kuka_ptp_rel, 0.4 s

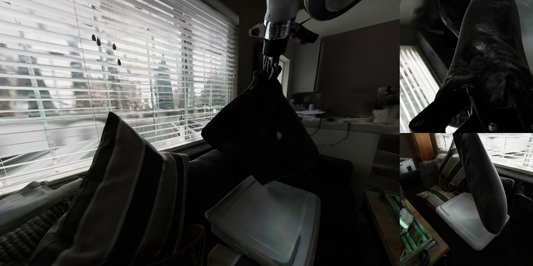R joints 12 -22 2 -126 -40 108 -11, 491 -31 454, 26 -57 -78, -49 62 -62, 33. Camera 291 625 371, 66 -72 -21, -74 -67 -3

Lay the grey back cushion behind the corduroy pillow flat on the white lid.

PTP_REL {A1 1.68, A2 -1.94, A3 5.69, A4 -4.75, A5 -1.42, A6 -1.73, A7 8.02}
GRIP(0.0)
